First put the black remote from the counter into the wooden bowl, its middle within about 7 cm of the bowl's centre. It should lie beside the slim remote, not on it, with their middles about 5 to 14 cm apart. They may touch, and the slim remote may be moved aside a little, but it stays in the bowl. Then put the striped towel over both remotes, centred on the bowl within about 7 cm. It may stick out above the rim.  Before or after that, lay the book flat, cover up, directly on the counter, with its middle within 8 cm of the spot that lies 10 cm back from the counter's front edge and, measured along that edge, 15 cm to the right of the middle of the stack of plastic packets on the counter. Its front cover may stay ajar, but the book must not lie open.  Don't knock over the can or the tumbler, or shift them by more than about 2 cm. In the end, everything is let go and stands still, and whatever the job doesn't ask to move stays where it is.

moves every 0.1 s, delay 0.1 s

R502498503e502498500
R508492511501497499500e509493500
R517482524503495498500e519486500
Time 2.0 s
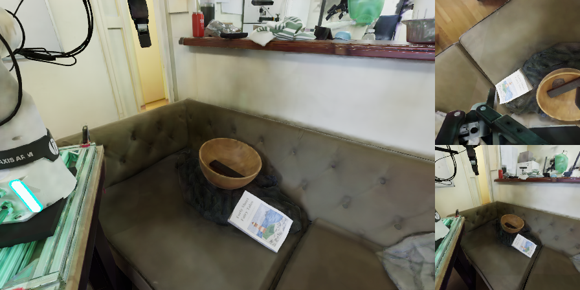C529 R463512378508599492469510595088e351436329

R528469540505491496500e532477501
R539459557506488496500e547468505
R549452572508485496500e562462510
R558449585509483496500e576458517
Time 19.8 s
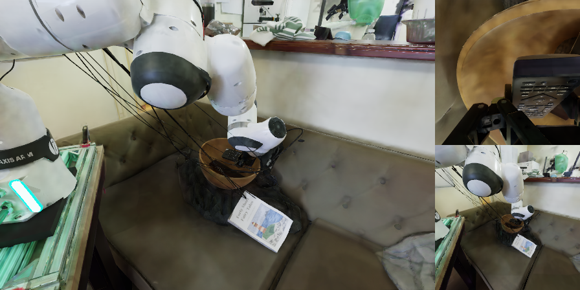C529 R527632453477573564445545429056e482507348

R505517509501498497490
R504515507501498497490
R503514506501497498490
R501511505501497498490
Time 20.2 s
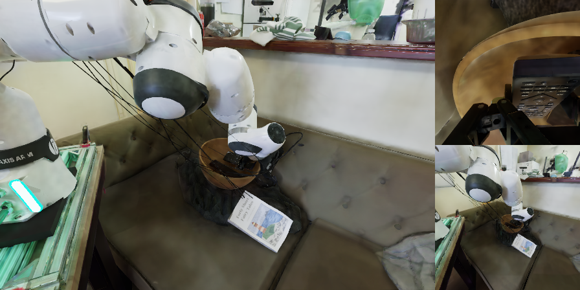C529 R528637455478573565445546430056e481512351

R500511505500497498490e497514504
R499511505500497498490e497514504
R498512505
R498513504
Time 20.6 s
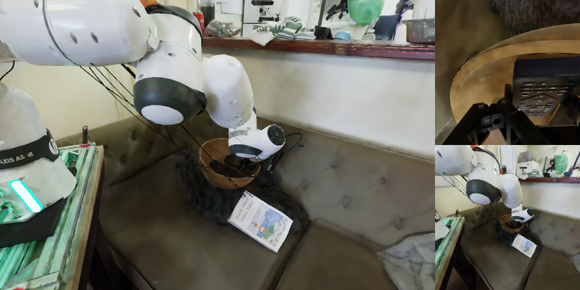C529 R529640456479573565447547430056e481515352

R498510503
R498507504
R498504504
R497502504
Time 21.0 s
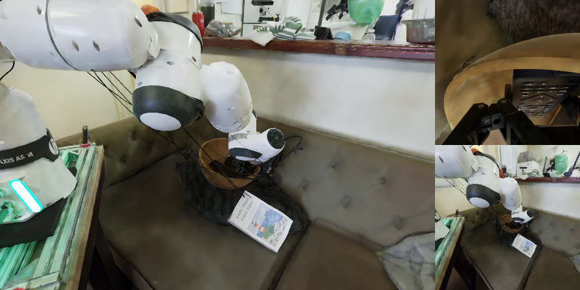C529 R530642455479573565446547430056e480518352

R497502504
R496502504
R497502503
R498502502
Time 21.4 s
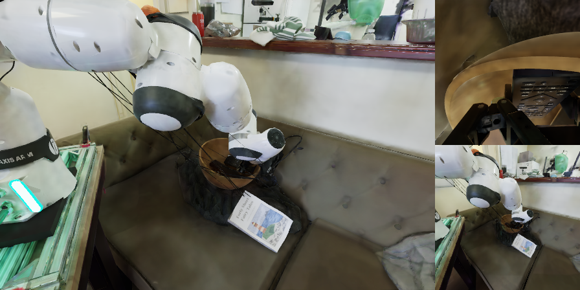C529 R529642456478573565446547430056e480518352

R499502500
R500502498
R500502497
R500501497
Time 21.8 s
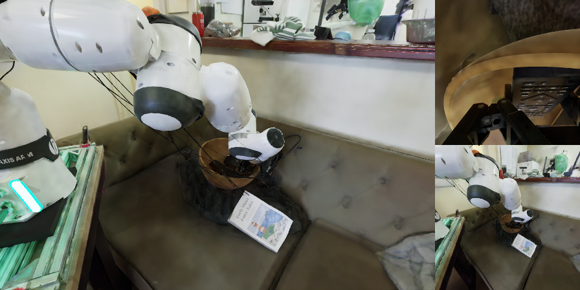C529 R529642457478573565447547429056e480518353

R500501498
hold
hold
hold
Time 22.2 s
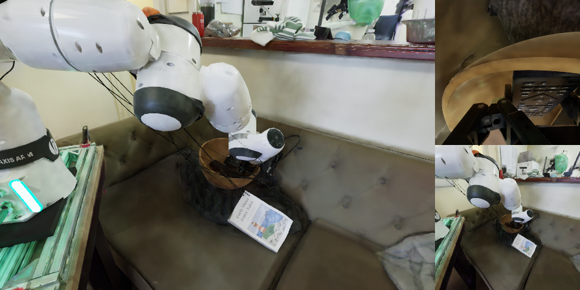C529 R529643457478573565447547429056e480518353

hold
R499499500500500500515
R499499500500500500514
R499499500500500500515
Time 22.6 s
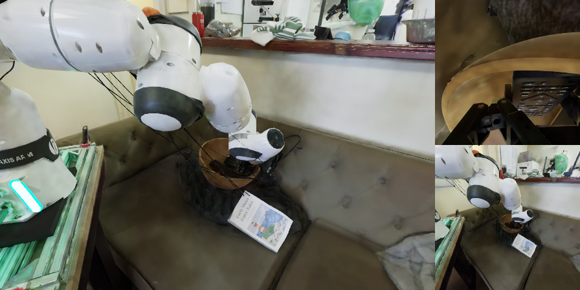C529 R529643457478573565448547429058e480518353

R499499500500500500509
hold
hold
hold
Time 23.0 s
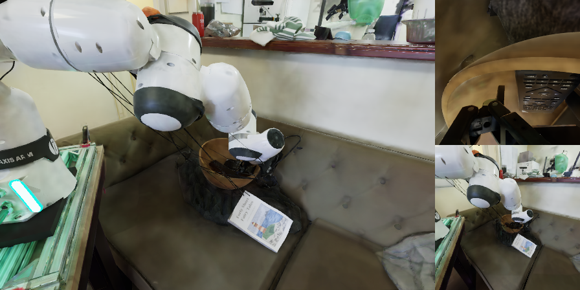C529 R529643457478573565448547429070e480518353

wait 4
R503487489
R507474478
R509454471
R510438467
R504426473498499501518
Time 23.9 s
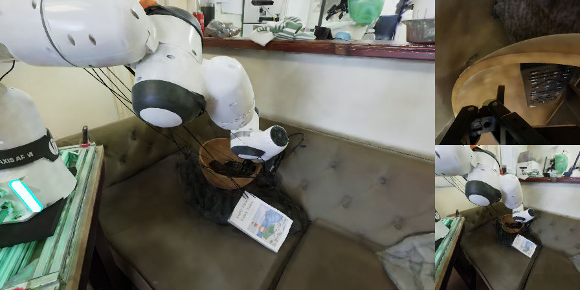C529 R532637452479573565448548429070e481513349

R496421480496499503518
R488427492487498504516
R483434501479498505506
R482441508473497505500
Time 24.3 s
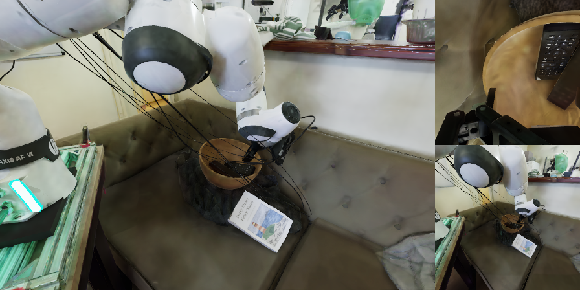C529 R534617448477575562449544426088e482495344

R485445510469497504500e483431554
R489446510468498502500e479441556
R494448508468498500500
R499452507470502495500
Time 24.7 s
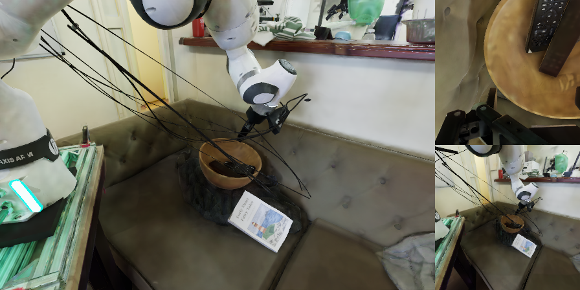C529 R527600453470587538451520415087e478476358

R502455507471504490500
R502458508472506487500
R501458509473506485500
R502457511474507484500
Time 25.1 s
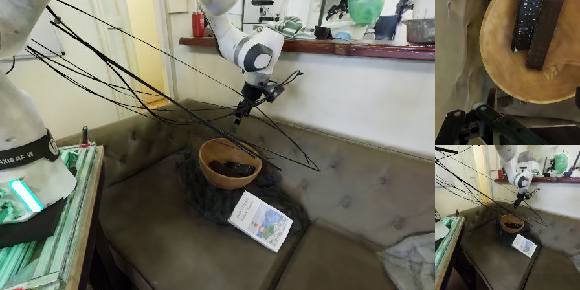C529 R526586456477596513450500413087e470464371

R502456512474507484500
R504458513478508481500
R505460515482508478500
R505462515486509475500
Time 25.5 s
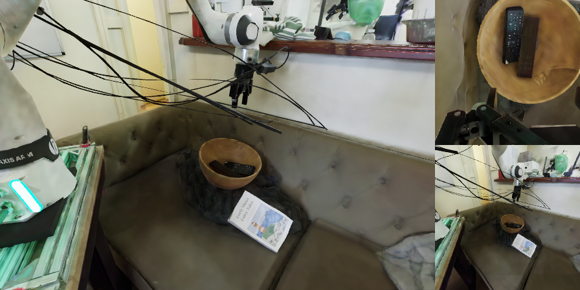C529 R524573460492599490445488417087e460457382

R505463514489509474500
R504463514490509473500
R502463513491509473500
R500463513492508472500
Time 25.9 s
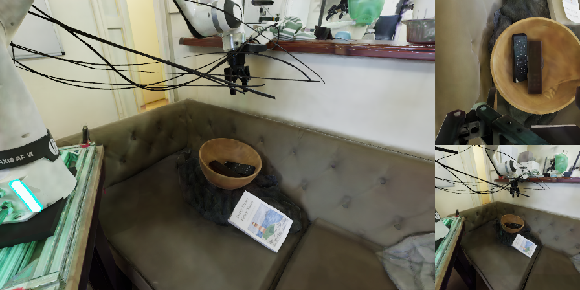C529 R525561466516596479436493423087e451452389

R499464514493508472500
R499465515498507472500
R500467516504505472500
R501468515507504472500
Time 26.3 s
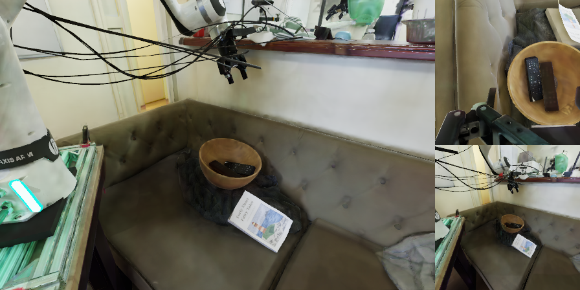C529 R526550471539588471431507428087e443449394

R501469516510502472500
R500470518511501472500
R498471520512500472500
R497472522514499473500
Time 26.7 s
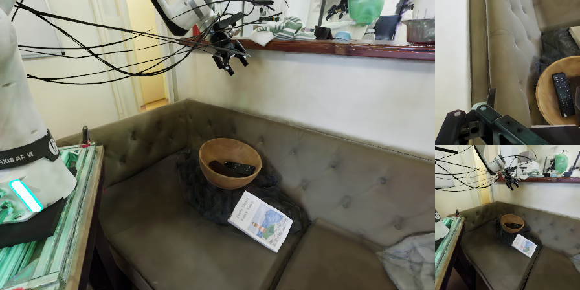C529 R527539475561575475434531432087e436444394

R497473523515498475500
R497474524518495478500
R497475524521493480500
R497476524523491481500
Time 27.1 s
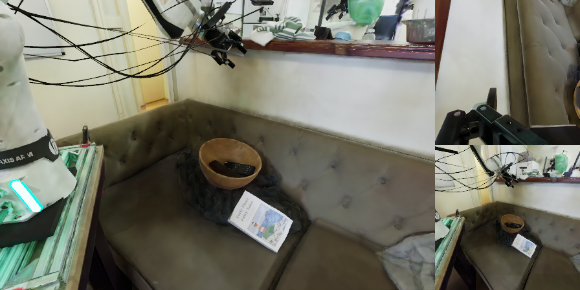C529 R529530481579560484446555437087e431441393

R496477523523491482500
R494478524523490483500
R493479525523490484500
R493481526523488487500
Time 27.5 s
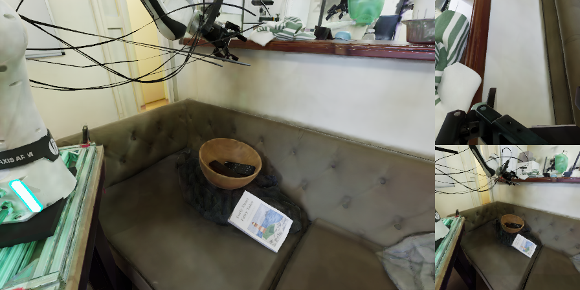C529 R531521486590544501463577448087e428437391

R493483526524487489500
R493485525524485492500
R493487524524483494500
R492488524524482495500
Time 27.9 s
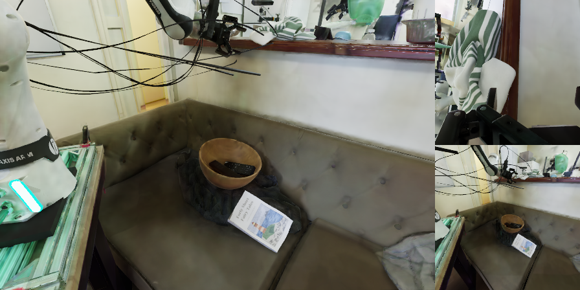C529 R532513492594528519480591464087e427435389

R492488524524481496500e497496496
R492489524524481497500
R492490524524481497500
R489496520517486499500
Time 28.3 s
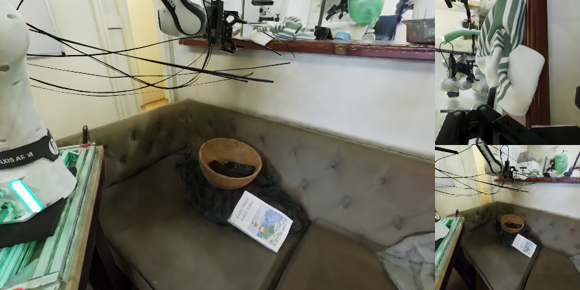C529 R534507497591513539492599485087e427434388

R488503515509490501500
R487506512504494502500
R488507510502495502500
R488507510502495502500
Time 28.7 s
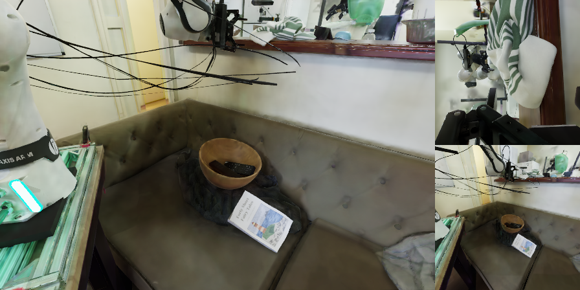C529 R534505499589508545494600495087e427434388

R488507510501495502500
R490507508501496502500
R493505506
R496503503
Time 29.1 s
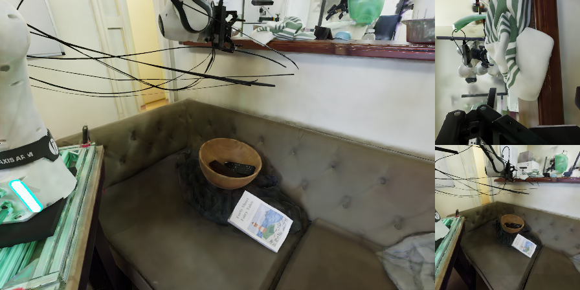C529 R532506501587508548493600496087e427434388

R499502502
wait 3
R512501505
R523503510
R532504515
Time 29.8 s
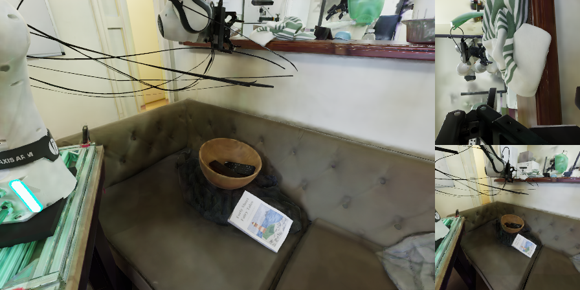C529 R531507501587509549492600496087e427435388

R535505519
R532506520
R527507520
R523506520
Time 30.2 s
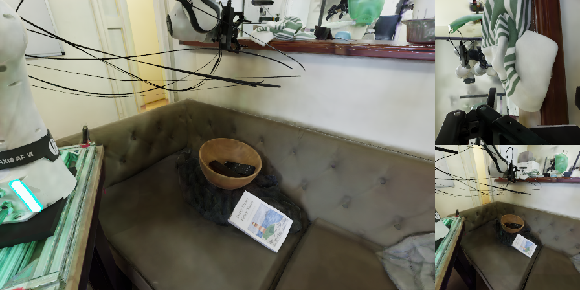C529 R539507503587509549491600497087e430438391

R520504518
R516503515
R514503514
R513503513
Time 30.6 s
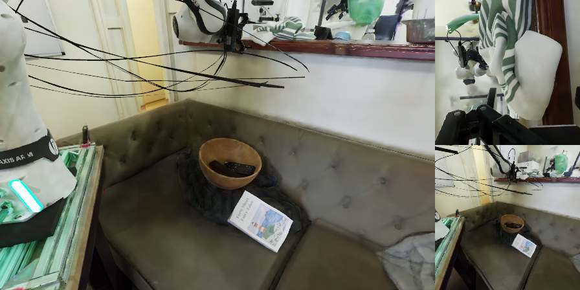C529 R543508506587509549491600497087e433442393

R514503513
R514503512
R514503512
R512503510
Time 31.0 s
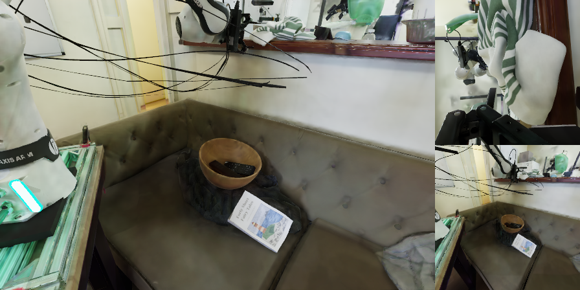C529 R546508508587509549491600498087e435443394

R509503509
R507502508
R505502508
R505502507
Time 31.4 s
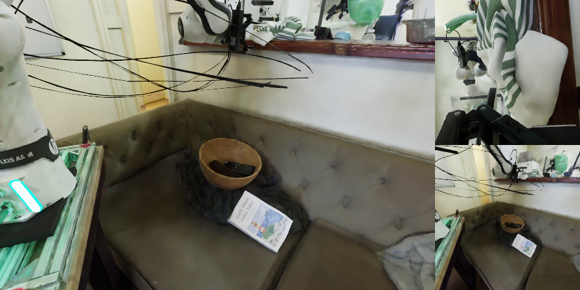C529 R547508509586509549491600498087e435445395

R505502506
R504502503
R503501501
hold
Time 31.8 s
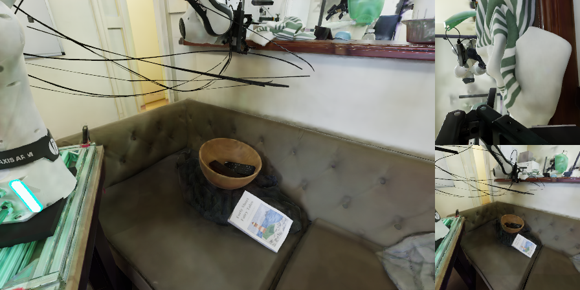C529 R548509510586509550492600496087e436446396

hold
hold
hold
hold
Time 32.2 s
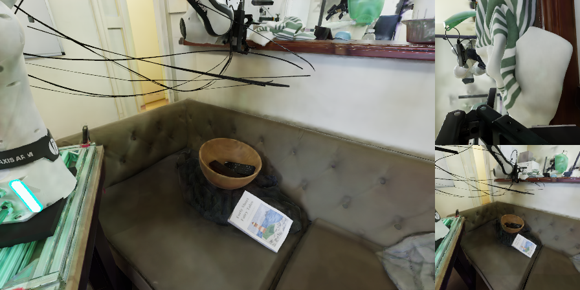C529 R548509511586509550492600496087e437447396

hold
hold
hold
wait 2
R498500499500500500460
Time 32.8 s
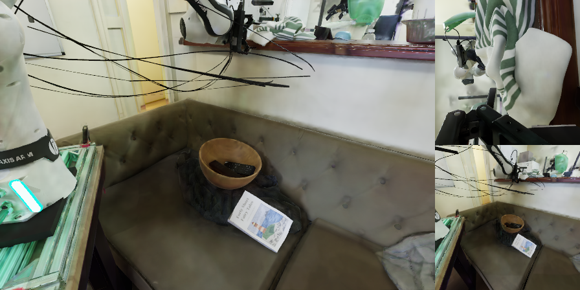C529 R549509510587509549492600496087e437447396

R498500499500500500460
R498500499500500500460
R498500499500500500460
R498500499500500500460
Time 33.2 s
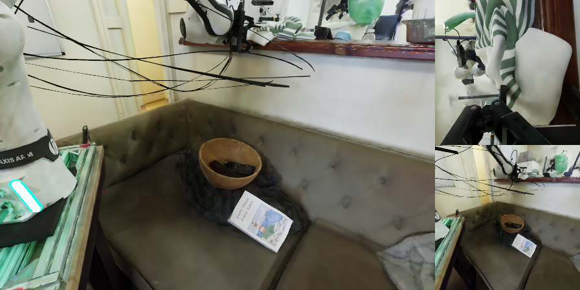C529 R548509510587509549492600496062e436447396

R500497500500500499460
R500497500501501499460
R501498501501501498461
R502501501501501499466
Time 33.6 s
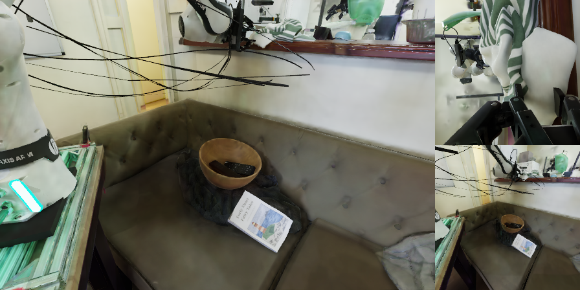C529 R547509509586510550491599495035e436445396

R502501501502501499466
R502501501502501499466
R502501501
R502501501
R502501501
R502501501
R502494501
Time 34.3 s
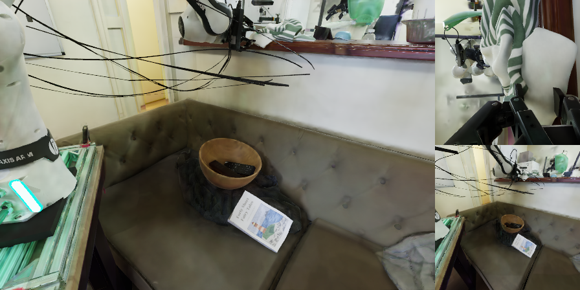C529 R547509509587510549492600494034e436445396

R502486501503500498490
R502478501503500497490
R502470500503500497490
R500455498504500495490
R498442497505500493490
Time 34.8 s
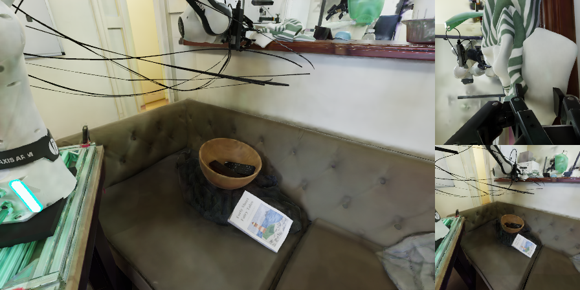C529 R547508509587509549493600495033e436445396

R500500500500500500490
R500500500
R499506499
R499505499
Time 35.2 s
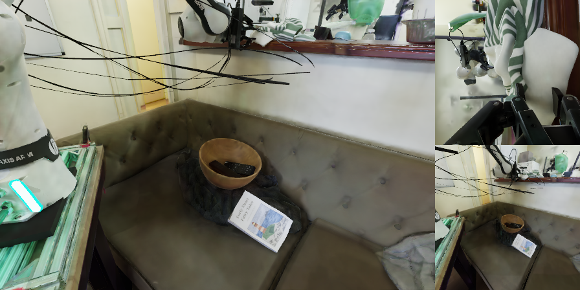C529 R547507509587507548494600496032e435445396

R499506499
R499501498500500500490
R499497498
R498494497
R497491497500499500490
R497485496501499499490
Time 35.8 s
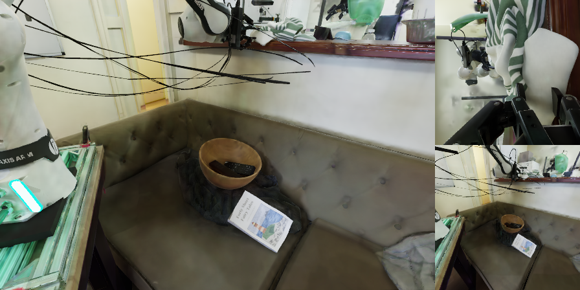C529 R548506509587506548495600496031e435445396

R496479496
R495470496501499497490
R494463495502499496472
R494456494502499495473
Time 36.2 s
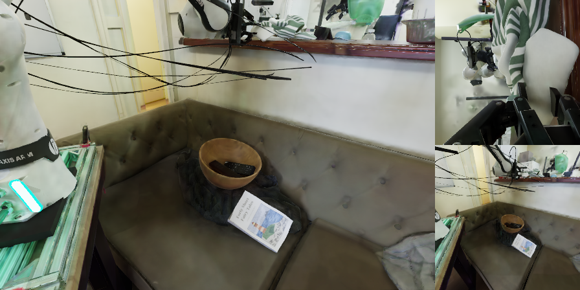C529 R548501509588504548496600498027e434444395

R493450493502499495473
R493461493501499496490
R493474493499499497490
R493487494498499497490
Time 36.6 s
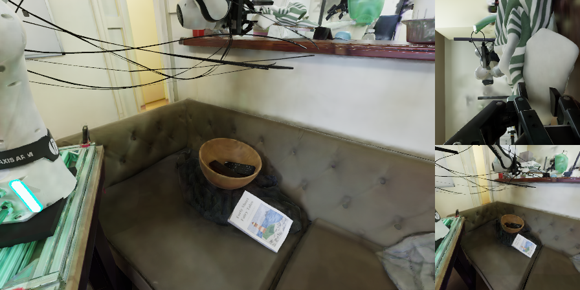C529 R548490509588499548499600502027e433441392

R494493494497499498490
R494494495497499498490
R495493495497499498490
R495492496498499498490
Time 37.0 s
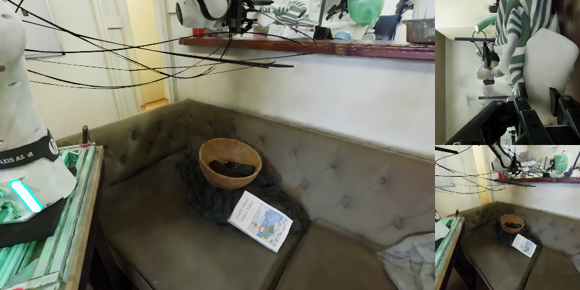C529 R547489509588499548500600501027e432440392

R496493497
R497496498
R498499499
hold
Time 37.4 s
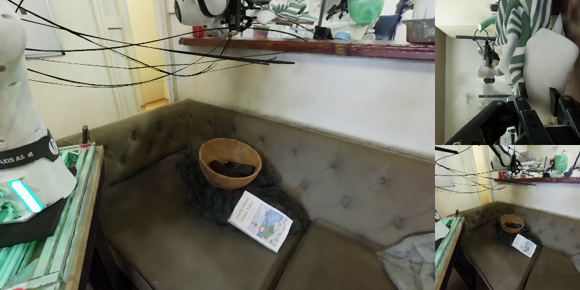C529 R546487508587499549501600500027e431439390

hold
hold
hold
R501500501
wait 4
R490500491500501500490
R480499481500502500490
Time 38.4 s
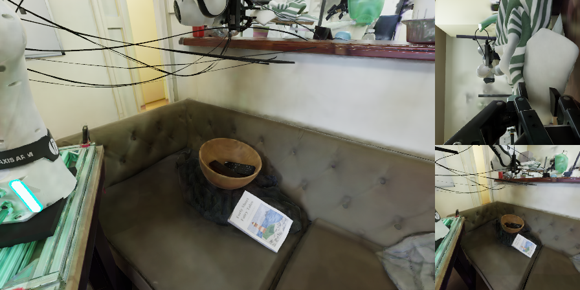C529 R546487507587499549502600500026e431438390

R469498471500504500490
R472497472500503501490
R468496467501504502490
R467496462501505502490
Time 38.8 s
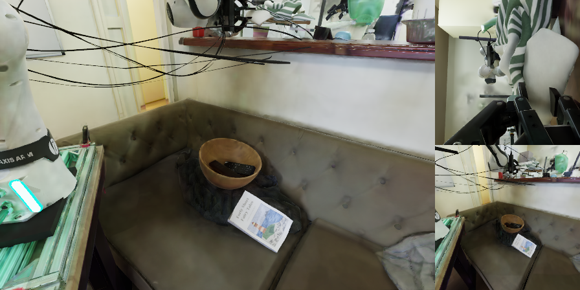C529 R540487503588497547503600499026e427434387

R464497458501506502490
R470498465501505503490
R467500465501506503490
R465502465501508504490
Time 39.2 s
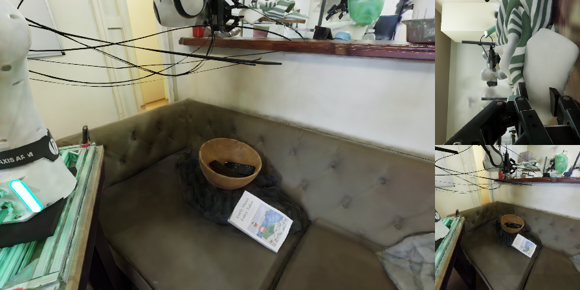C529 R531487495589497545503600500026e422428380

R460504464501509504490
R467503472500507504490
R464503474500507504490
R463504473501508504490
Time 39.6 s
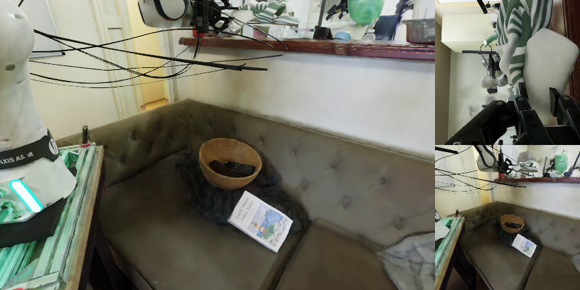C529 R521488488592499540500600502026e417424374

R458506472501509505490
R466505477500507504490
R466508477500507504490
R466511476501509505490
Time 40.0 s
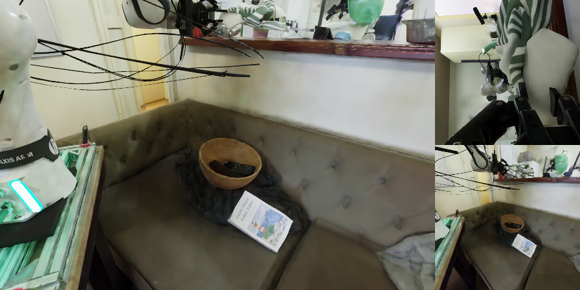C529 R511491482594501534497600505026e412422370

R462515474501510506490
R469511480500508505490
R473518483500508505490
R478525483501509505490
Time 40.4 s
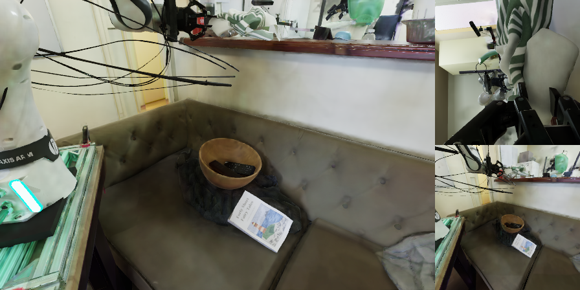C529 R501496477596504527494600507026e410421368

R478533483502510506490
R483528488502508505490
R488534493503508505490
R493540496503509506490
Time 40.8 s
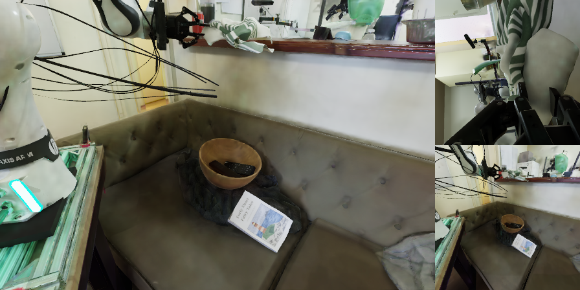C529 R495503472598507520491599508026e408421370

R495548498503510506490
R497540501503508505490
R498541504503508505490
R499543506504509505490
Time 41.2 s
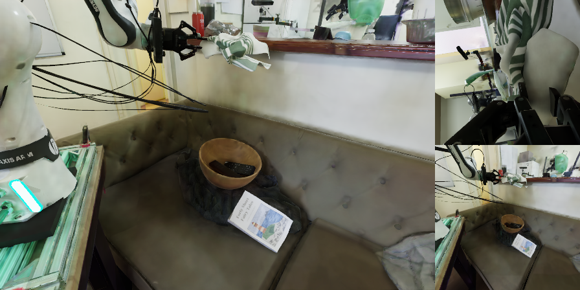C529 R493514469598510514488599511026e409424376

R500548506504510506490
R500539507503508505490
R500542507503509505490
R500545506504509505490
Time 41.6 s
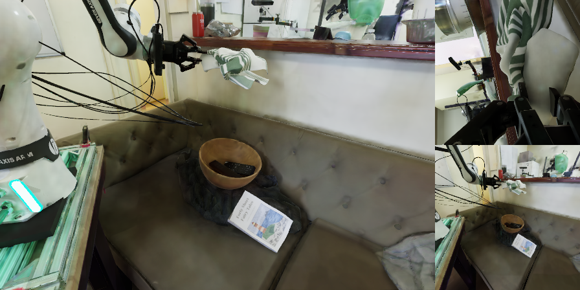C529 R493526469599514509485598514026e411428383

R499550505504510505490
R499541506503509505490
R498543506503509505490
R498545506504510505490
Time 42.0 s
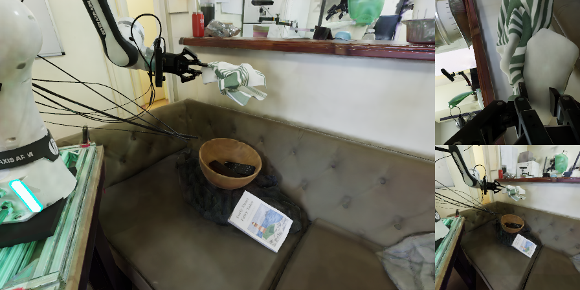C529 R493537468599517503483597517026e413433391

R498550505504510505490
R498542505503509504490
R498545505503509505490
R498547505504510505490
